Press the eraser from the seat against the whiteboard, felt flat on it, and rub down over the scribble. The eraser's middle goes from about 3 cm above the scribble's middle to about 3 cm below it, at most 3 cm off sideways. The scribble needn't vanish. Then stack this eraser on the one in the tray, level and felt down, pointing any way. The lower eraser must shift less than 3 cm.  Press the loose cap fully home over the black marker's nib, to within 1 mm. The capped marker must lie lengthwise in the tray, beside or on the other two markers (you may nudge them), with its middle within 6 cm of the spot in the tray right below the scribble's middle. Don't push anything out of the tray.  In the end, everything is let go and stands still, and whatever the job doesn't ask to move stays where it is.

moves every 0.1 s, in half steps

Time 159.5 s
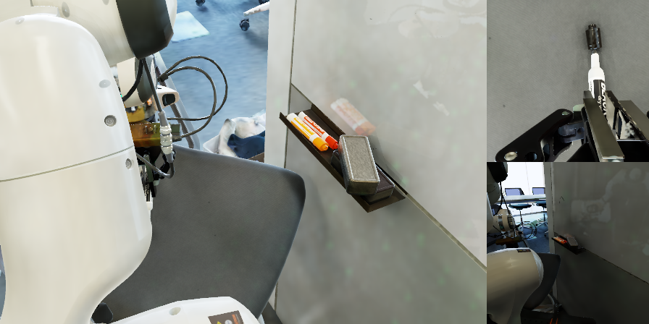C541 R452689440507597478400507498017e457552360

R479520522471474511490
R479520524471474511490
R480518520478482509490
R485516518487488506490
R488514515494494504490
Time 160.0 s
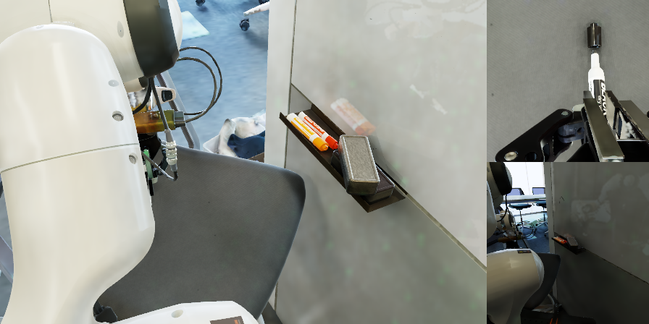C541 R451691442508593465401503487017e457561367

R490510509498496506490
R490506505498496506490
R490504503500496506490
R493502502
R493502502
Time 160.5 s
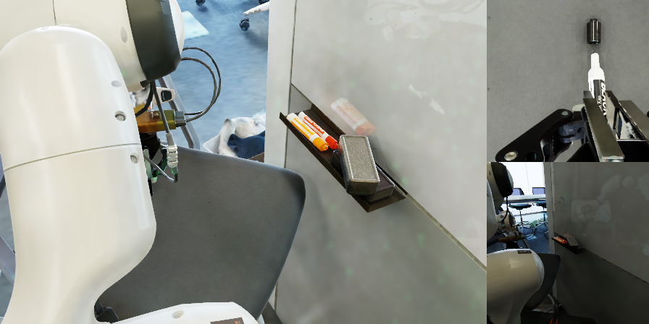C541 R450691443507593464401502485017e458563368

R496502501
R496502501
R496502501
hold
hold
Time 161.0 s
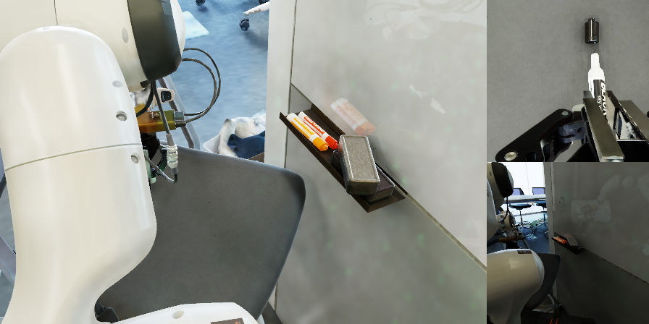C541 R449691443506593464401501485017e458563368

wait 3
R503508499496500499490
R503512497492500497490
R502512494490500499490
R503514492488500498490
R503514492486500497490
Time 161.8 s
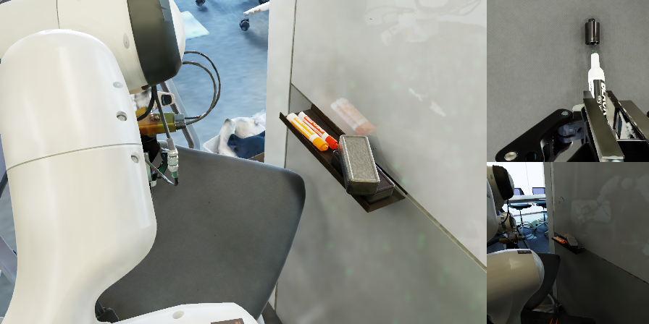C541 R449694442507592461401501485017e458565369

R502510494488500498490
R502508494492500499490
R502508494494500500490
R502502494
R502498494
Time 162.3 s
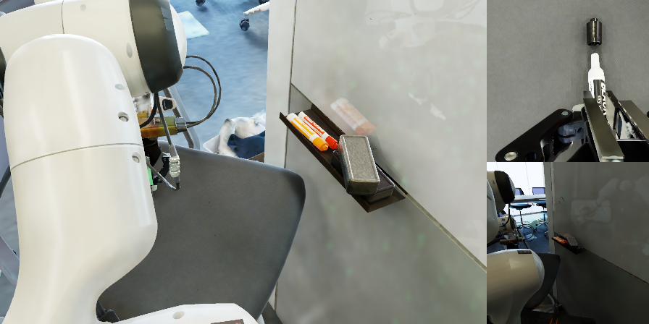C541 R450696442507590458401500484017e457568371

R499496496
R499494496
R500494494
R500494494
R501496496
